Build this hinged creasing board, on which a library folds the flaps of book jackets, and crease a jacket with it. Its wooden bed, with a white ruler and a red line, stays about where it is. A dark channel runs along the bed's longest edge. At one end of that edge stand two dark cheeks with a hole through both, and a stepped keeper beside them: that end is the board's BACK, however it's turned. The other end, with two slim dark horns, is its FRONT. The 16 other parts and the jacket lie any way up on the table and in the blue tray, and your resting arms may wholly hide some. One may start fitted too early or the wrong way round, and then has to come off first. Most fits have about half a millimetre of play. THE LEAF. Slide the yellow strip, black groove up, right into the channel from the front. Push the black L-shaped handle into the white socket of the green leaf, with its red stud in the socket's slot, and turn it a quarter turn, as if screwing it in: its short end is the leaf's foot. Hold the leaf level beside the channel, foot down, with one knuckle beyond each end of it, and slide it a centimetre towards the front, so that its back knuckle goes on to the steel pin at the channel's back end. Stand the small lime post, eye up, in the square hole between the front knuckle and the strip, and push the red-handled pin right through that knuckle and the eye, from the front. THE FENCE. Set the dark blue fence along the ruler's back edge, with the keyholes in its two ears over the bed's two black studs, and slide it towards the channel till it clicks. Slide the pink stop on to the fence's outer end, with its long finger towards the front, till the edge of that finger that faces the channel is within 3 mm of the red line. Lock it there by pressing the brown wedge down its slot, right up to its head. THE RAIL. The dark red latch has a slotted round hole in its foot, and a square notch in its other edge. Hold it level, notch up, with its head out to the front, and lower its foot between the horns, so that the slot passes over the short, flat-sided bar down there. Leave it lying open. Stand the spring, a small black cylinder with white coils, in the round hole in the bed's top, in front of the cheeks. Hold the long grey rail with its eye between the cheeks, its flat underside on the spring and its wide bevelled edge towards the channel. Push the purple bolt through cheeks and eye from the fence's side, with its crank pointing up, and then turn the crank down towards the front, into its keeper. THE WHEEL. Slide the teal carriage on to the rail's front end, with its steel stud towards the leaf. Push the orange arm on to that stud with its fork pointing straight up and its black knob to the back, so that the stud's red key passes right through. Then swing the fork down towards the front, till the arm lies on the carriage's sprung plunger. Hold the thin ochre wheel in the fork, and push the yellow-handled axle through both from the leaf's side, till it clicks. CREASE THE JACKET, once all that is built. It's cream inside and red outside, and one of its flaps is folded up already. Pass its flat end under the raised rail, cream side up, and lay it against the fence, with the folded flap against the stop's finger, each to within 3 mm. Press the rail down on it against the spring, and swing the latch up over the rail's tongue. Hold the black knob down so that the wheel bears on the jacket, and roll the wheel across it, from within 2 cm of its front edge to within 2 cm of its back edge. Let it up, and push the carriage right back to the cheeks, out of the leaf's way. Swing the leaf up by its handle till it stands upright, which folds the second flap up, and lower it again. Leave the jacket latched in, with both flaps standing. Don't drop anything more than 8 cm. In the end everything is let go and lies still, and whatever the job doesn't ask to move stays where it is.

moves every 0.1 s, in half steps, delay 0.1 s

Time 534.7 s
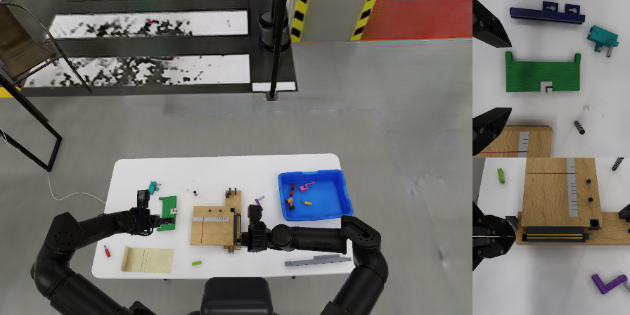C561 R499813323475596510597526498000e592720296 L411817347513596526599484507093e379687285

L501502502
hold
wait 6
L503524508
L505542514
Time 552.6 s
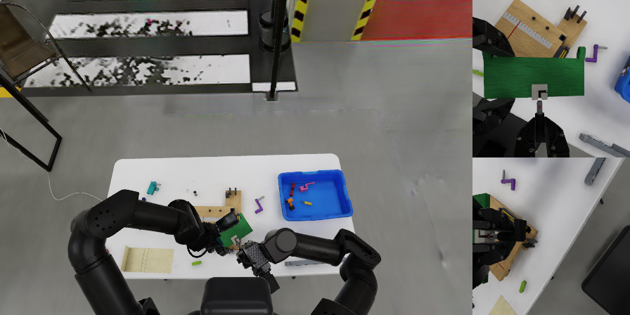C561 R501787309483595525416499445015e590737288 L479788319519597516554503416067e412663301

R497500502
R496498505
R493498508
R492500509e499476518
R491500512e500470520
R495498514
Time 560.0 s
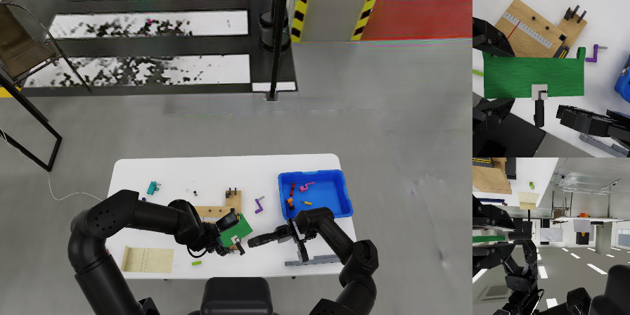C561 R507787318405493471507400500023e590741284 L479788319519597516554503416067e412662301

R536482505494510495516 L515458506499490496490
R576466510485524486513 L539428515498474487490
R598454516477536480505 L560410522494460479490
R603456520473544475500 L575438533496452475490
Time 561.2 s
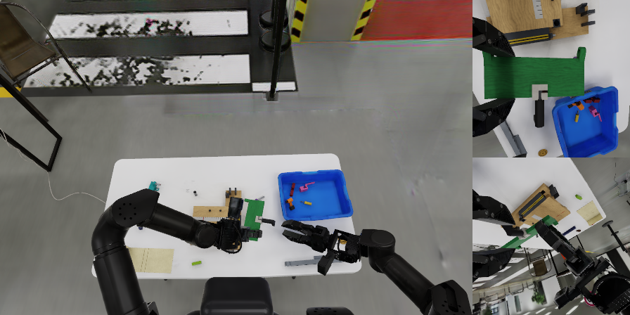C561 R540773330417539540486416552039e623703247 L510792331537589527592469478067e418682310

R468516501470540477500 L506512498
R448522501478530484500
R440522508486518488500
R454516512494508495500
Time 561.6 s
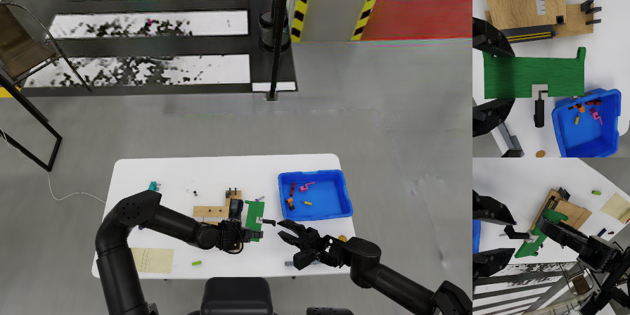C561 R535778332437559551490429570039e623696244 L511795331537589527592467480067e418687311

R466504511 Le492512499
R489504508 Le492512499
R495500504
hold
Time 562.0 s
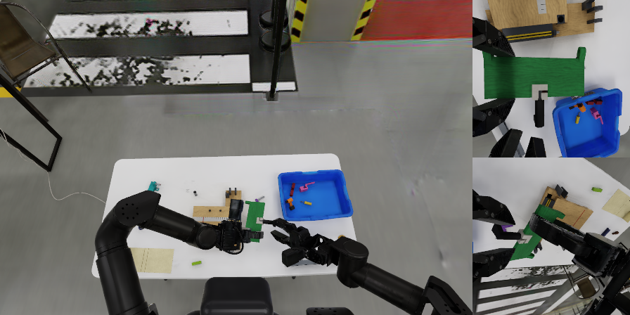C561 R530780333439560551491430571039e623702247 L511795330538589527592467480067e417689311

hold
hold
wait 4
R493512508504498502500
R487520512510496503500
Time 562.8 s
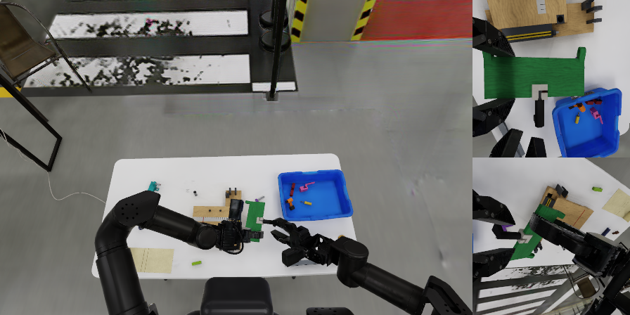C561 R530780334439560552491429570039e623703247 L511795330538589527592467480067e417689311

R488526507507498502500
R488522504
R488518507
R489514506
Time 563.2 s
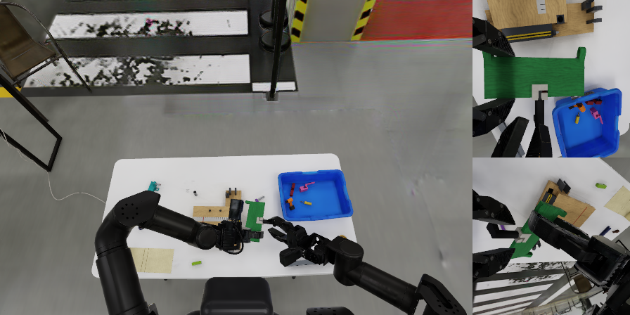C561 R527783337437557554490426567039e622708249 L511795330538589527592467480067e417689311

R491512504
R491512504
R492512506
R492510506
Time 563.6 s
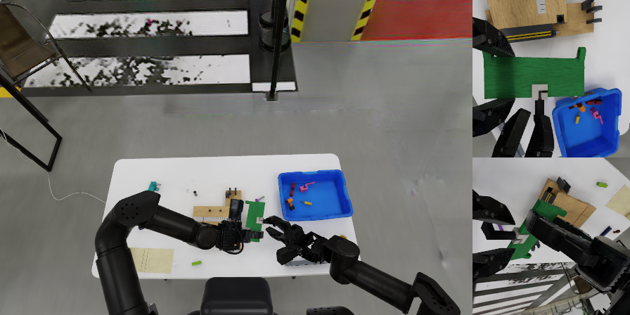C561 R525786338437557553490426567039e621712250 L511795330538589527592467480067e417689311

R497506502
hold
hold
hold
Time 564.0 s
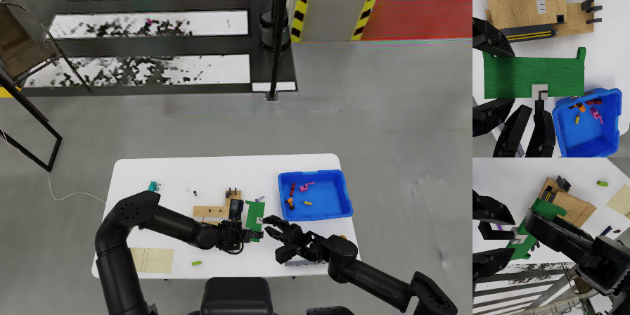C561 R524786339437557553491426567039e621714251 L511795330538589527592467480067e417689311

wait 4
R500500500500500500461
R500500500500500500461
R500500500500500500470
R500500500500500500486
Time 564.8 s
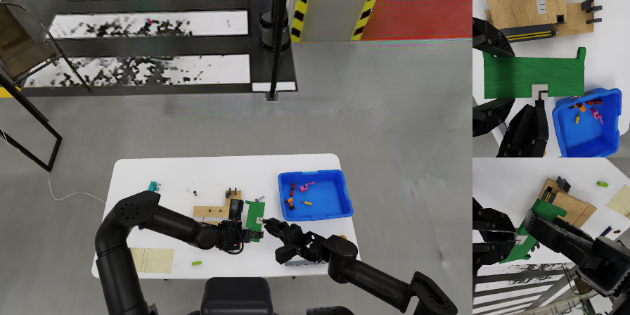C561 R524786339437557553490426567015e621713251 L511795330538589527592467480067e417689311

R500500500500500500486
R500500500500500500486
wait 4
L500500500500500500514
L500500500500500500510
L500500500500500500509
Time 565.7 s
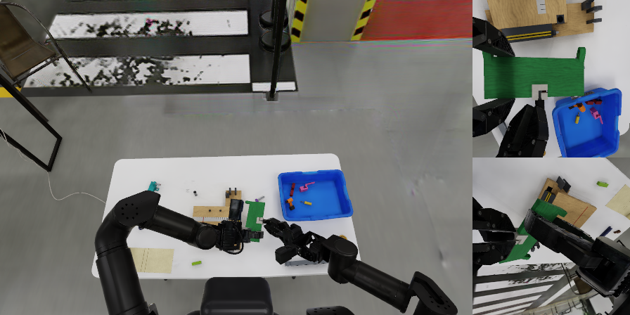C561 R524787339437557553490427567015e621713251 L511795330538589527592467480070e417689311

hold
hold
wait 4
L496492498
L494484495
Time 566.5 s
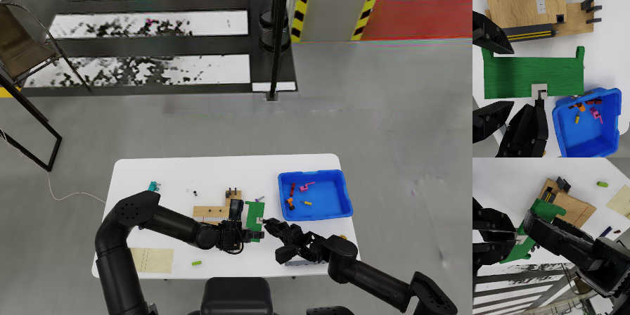C561 R524787339437557553490427567015e621713251 L511795330538589527592467480076e416688311

L488472491
L487464490
L486458488
L485456486
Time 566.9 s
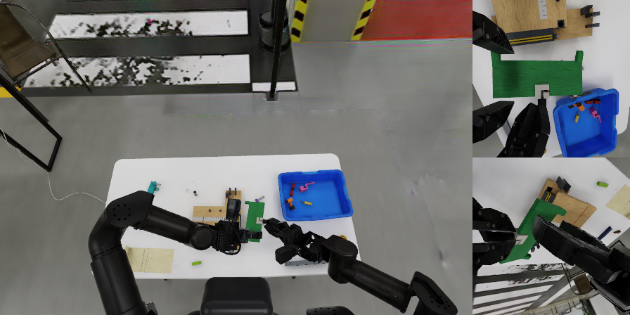C561 R524787339437557553490427567015e621713251 L508790329537589527592467480076e413685309

L491472492
L499488498e489502496
Le493508498
hold
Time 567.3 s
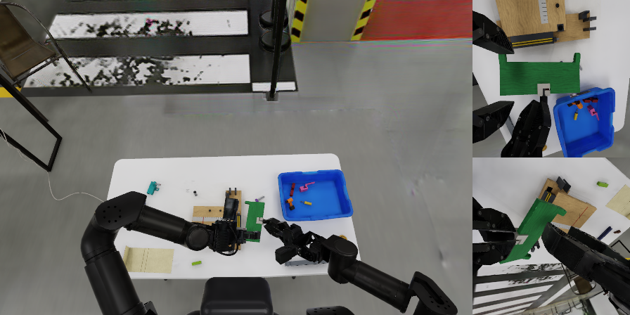C561 R524787339437557553490427567015e621714251 L507785327537589527592467480076e410683308

hold
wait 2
R499522506497498512490 L491514494494504492500
R496544511495496524490 L480528487486506485500
R497594520490488533490 L451562479472508476500
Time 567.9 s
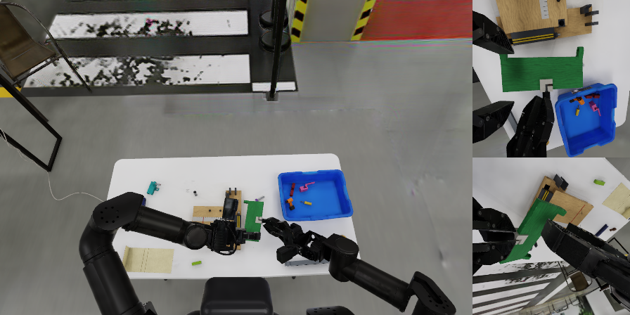C561 R524788340433553552494426567015e620716252 L507786326542588523590462479076e407685307

R497578512493488523490 L464546485480506483500
R506588521493490523490 L446562485475504484500
R494560512494490522490 L478534484482506483500
R501586514495490514490 L446562485474504482500
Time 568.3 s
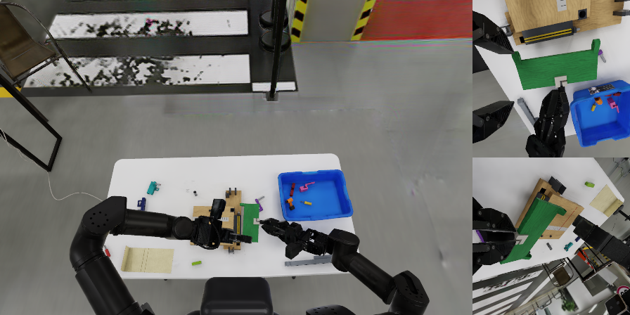C561 R523803342419541543501429570015e613731258 L500795322556582506582446481076e398691303

R495590516501484512490 L450568470466514465500
R498576514500490507490 L435578481469508476500
R503544510 L454560485478504487500
R502514506 L482528493490502493500
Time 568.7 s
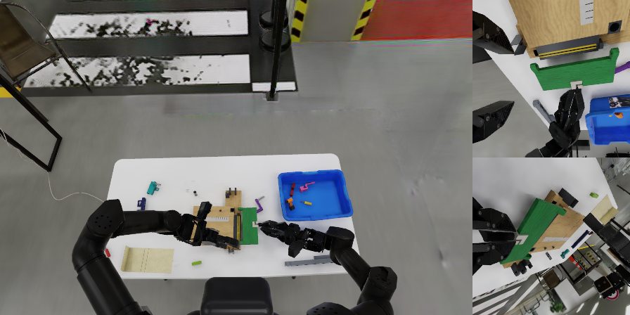C561 R522817345414535536501429571015e601744266 L491806318571569487568428488076e396700302

R496506498 L490514497
R496500498
R496500498
R495500496
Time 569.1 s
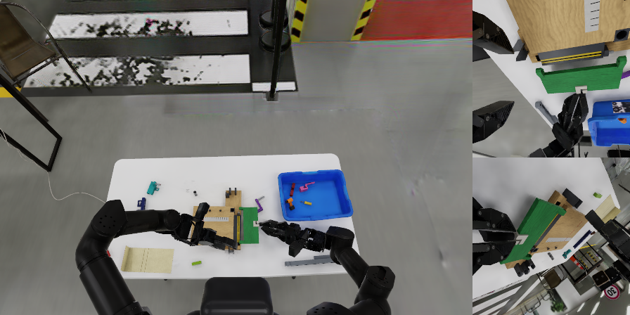C561 R523819345414536537501429571015e599745267 L490809318572568485567427490076e397702302

R495500496
R496500498
hold
hold
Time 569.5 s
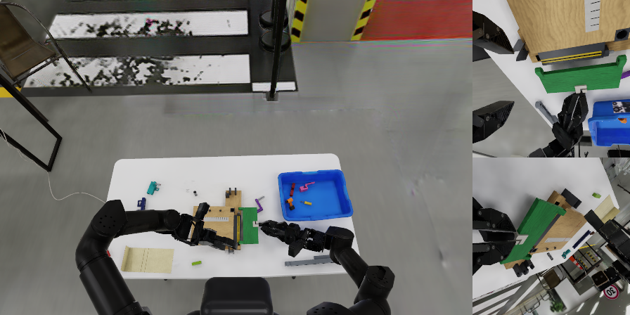C561 R522819345414535536501429571015e599746267 L490809318572568484567427489076e397702302

hold
R497506500
R494512499
R492514499
R496510501
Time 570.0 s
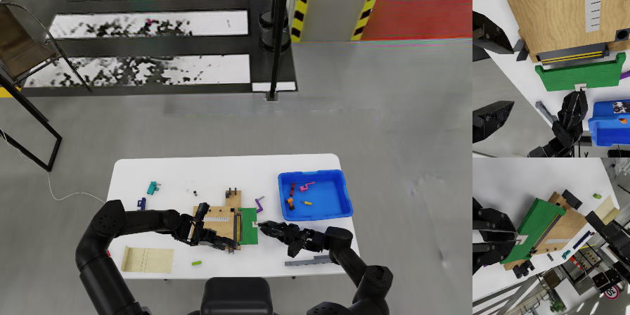C561 R522820345414535536501429571015e598746268 L490809317572568484567427490076e397702302

R496510501
R496512501
R494510499
R498504501
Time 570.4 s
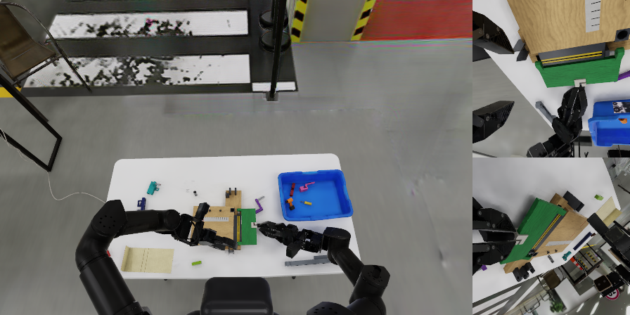C561 R521822345414535536501429571015e596748269 L490809317572568484567427490076e397702302

hold
hold
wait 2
R499500496
R500500493498500501490
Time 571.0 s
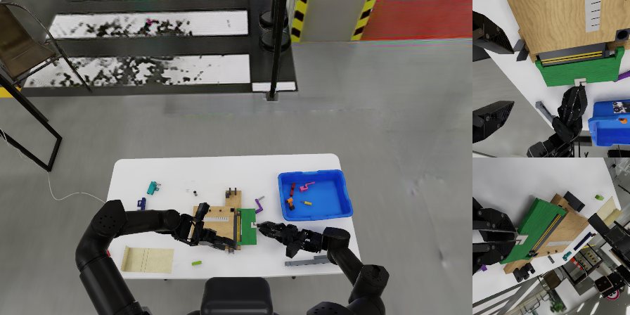C561 R520822345414535536501429571015e596748269 L490809317572568484567427490076e397702302

R502500489
R502502483
R504504485
R502504486
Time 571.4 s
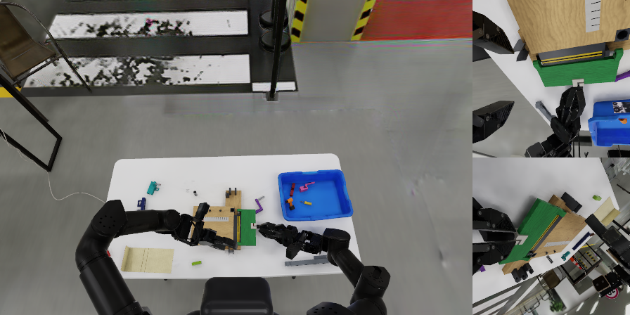C561 R520822343413535536501429571015e597748268 L490809317572568484567427490076e397702302

R502504489
R501504492
R500504493
R500504493
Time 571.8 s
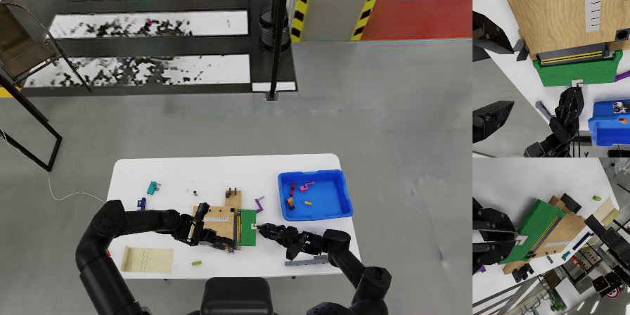C561 R521822343414535537502429571015e598747267 L490809317572568484567427490076e397702302

R500504493
R500504493
R500502493
R501502494
R500502497
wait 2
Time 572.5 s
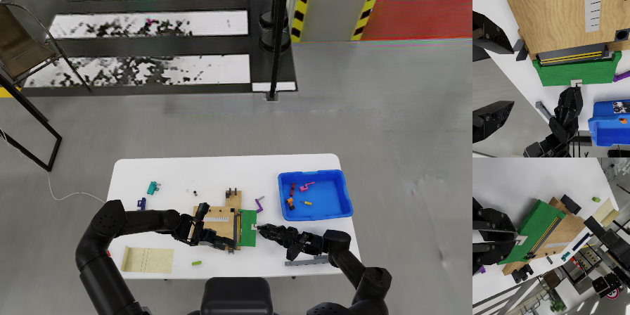C561 R521822342414535536501430571015e598747267 L490809317572568484567427490076e397702302

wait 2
R500500503
R500500507
R500498507
R499498506
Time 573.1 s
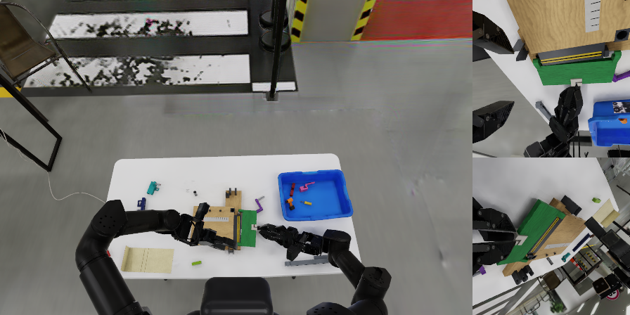C561 R521823342413535536501430571015e597747267 L490809317572568484567427490076e397702302

R499496506
R499496506
R499496506
R499496506
R501496504
R501498504
R501498504
hold
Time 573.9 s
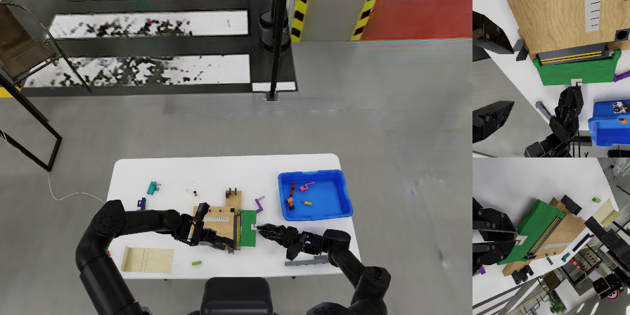C561 R521823342413535536501430571015e597748268 L490809317572568484567427490076e397702302

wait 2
R502500506500496500490
R501500512500492503490
R502502513501494502490
R503502510
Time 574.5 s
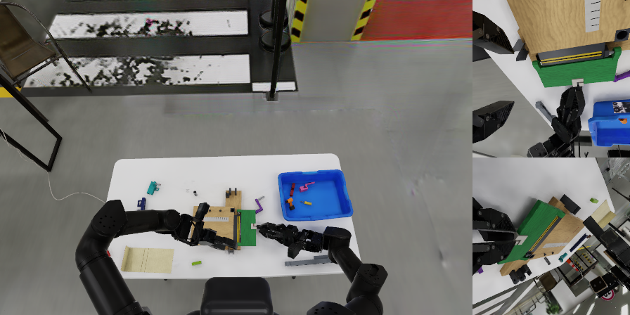C561 R520822344412534533499430571015e594748270 L490809317572568484567427490076e397702302

R502502503
hold
hold
hold
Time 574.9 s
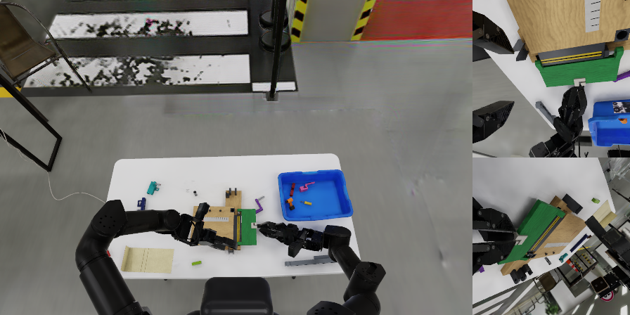C561 R521823344412534532499430571015e593749272 L490809317572568484567427490076e397702302

hold
hold
R500500500501498502490
hold
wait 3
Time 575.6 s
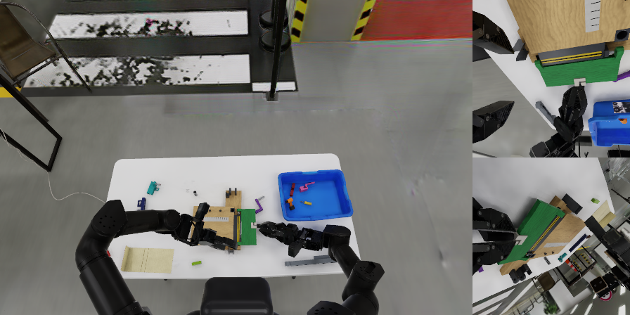C561 R521822344411533532499429571015e592749273 L490809317572568484567427490076e397702302

hold
hold
hold
hold
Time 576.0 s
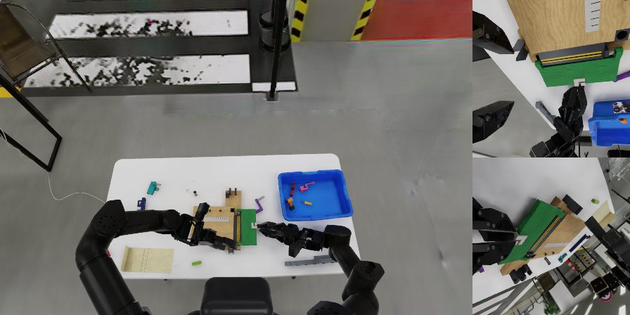C561 R521823344411533532499429571015e592749273 L490809317572568484567427490076e397702302

hold
R498500497
R498500494
R500500490
R502502486
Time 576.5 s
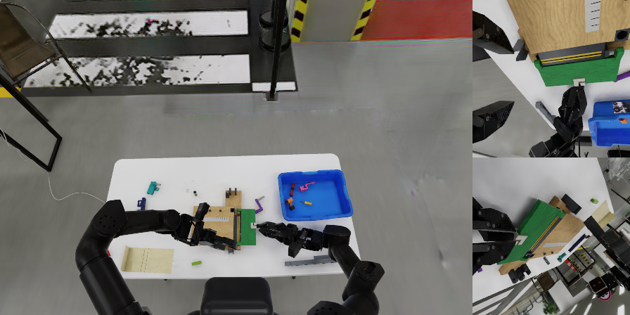C561 R520822344411533532499429570015e592749272 L490809317572568484567427490076e396702302

R502502486
R502502486
R502504489
R501504492
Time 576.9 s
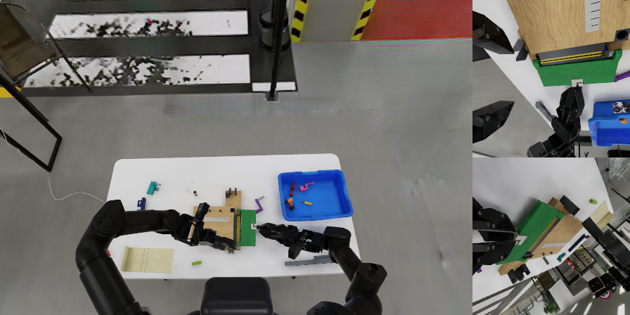C561 R520822343411533533499429570015e594749271 L490809317572568484567427490076e396702302

R501504492
R501504492
R501504492
R501504494
R501504494
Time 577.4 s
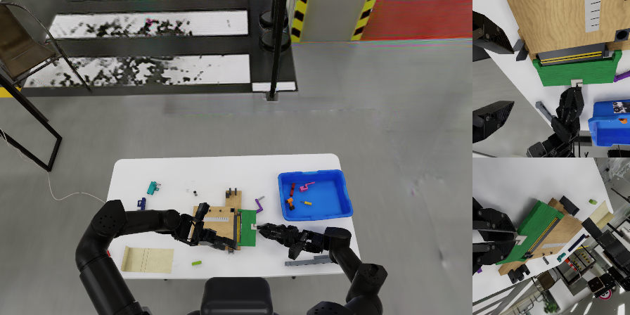C561 R521822342411533532499429570015e594749270 L490809317572568484567427490076e396702302

R499504496
R499502496
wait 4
R500500503
R499500508
R499498508
R499496508
R499494508
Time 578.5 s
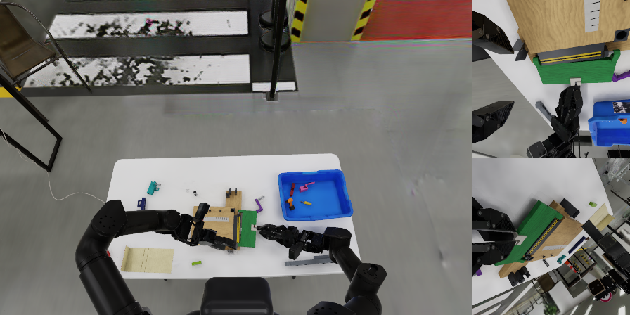C561 R521823342411534531498430571015e594749271 L490809317572568484567427490076e396702302

R499494508
R499494508
R499494508
R500496507
R500496507
R501496504
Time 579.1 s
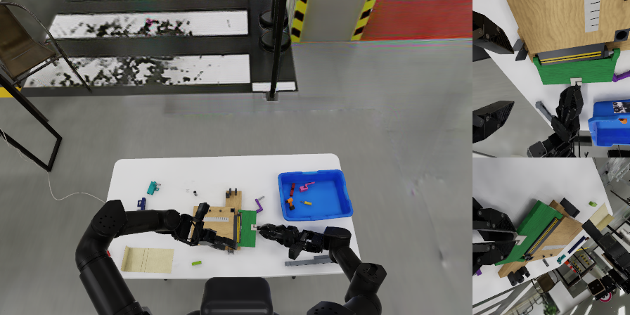C561 R521823342411534531498429571015e593749271 L490809317572568484567427490076e396702302

R501498504
R502498503
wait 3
R502498506500496503490
R503498510498492507490
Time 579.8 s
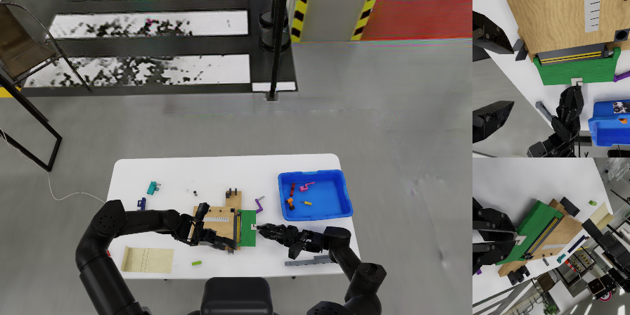C561 R521822342411533531499429571015e592749272 L490809317572568484567427490076e396702302

R502502513499494506490
R504506512
R503504508
Re484500512
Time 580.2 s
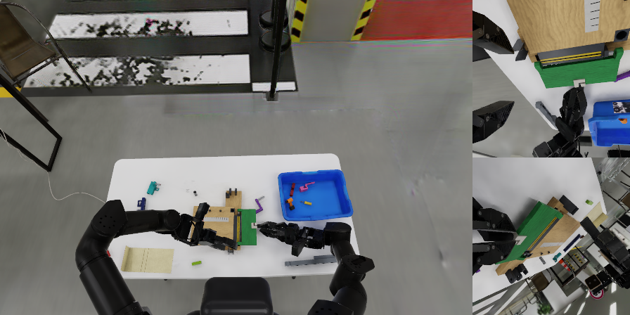C561 R521822344409530528499429571015e583751279 L490809317572568484567427490076e396702302

Re487500510
Re487500510
Re487502510
Re487502510
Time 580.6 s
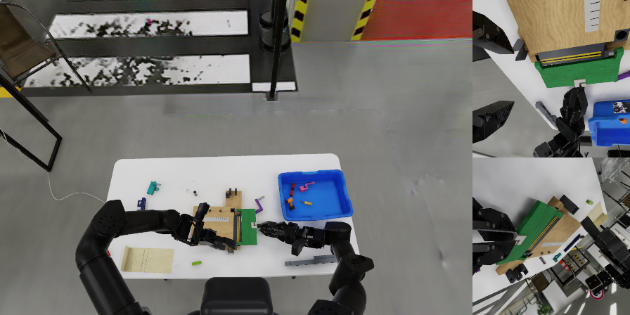C561 R521822344409530528498429571015e583751280 L490809317572568484567427490076e396702302

Re487500510
Re487500510
Re487500510
Re487500510
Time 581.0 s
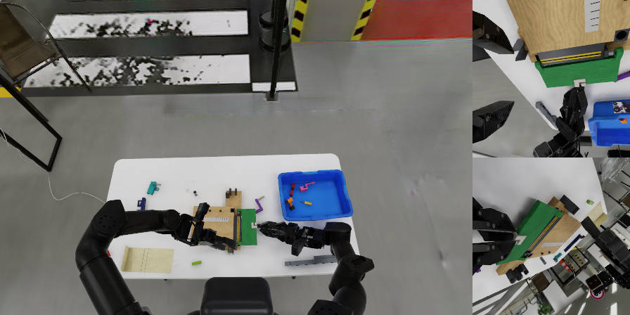C561 R521822344409530528499430571015e583751279 L490809317572568484567427490076e396702302

Re487500510
Re488500511
R500502497498502501490e502502496
R500502497e515502484
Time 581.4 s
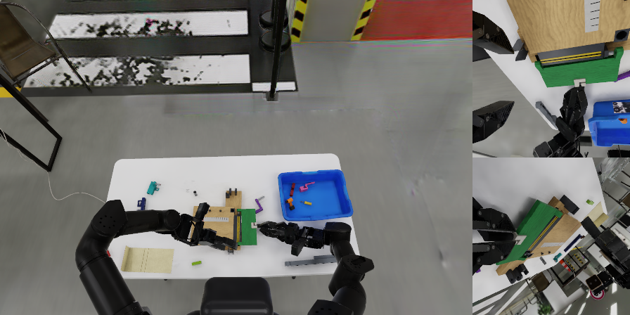C561 R521822344409530528499430571015e583751279 L490809317572568484567427490076e396702302

R502502496
Re513500490
hold
hold
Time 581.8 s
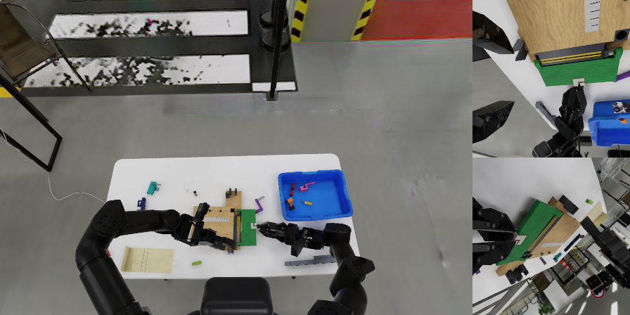C561 R521822344409530528499430571015e583751278 L490809317572568484567427490076e396702302

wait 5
R500500497498500501490
R501500494496500501490
R498500491
R499500488
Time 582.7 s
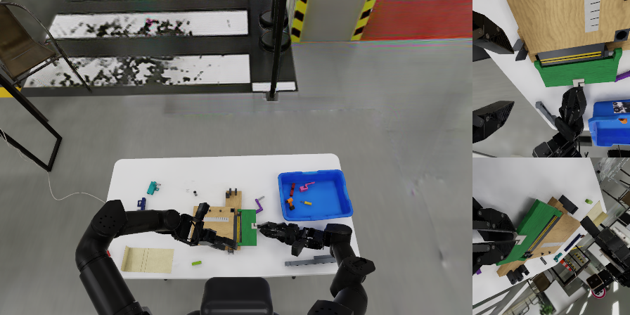C561 R521822343409530528500431573015e584751278 L490809317572568484567427490076e396702302

R500500487
R500500487
R500500493
R500498497
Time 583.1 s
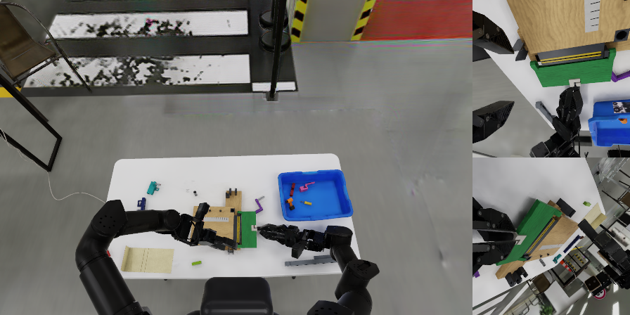C561 R521822341409530528500431573015e587751275 L490809317572568484567427490076e396702302

hold
hold
hold
hold
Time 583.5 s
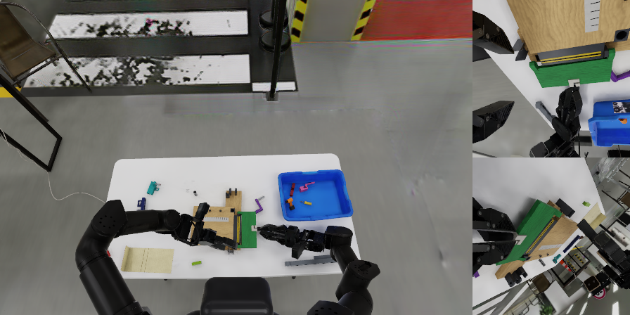C561 R521822341409530528500431573015e588751274 L490809317572568484567427490076e396702302

R497502500503502500490
R496506498506502501490
R496506495506502501490
R496502498
R496502498
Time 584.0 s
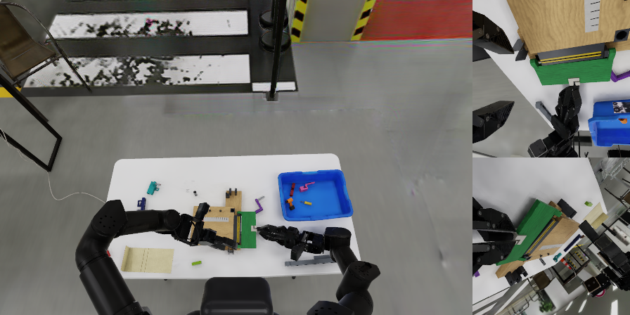C561 R521823341409529530501429571015e588751274 L490809317572568484567427490076e396702302

R499502498503502500490
hold
hold
hold
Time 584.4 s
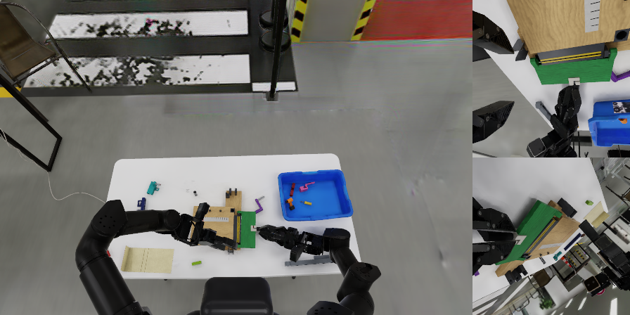C561 R520823341409528532502428570015e589751273 L490809317572568484567427490076e396702302

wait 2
R500502500499500498514
R500502500499500498509
R500500500500500500507
hold
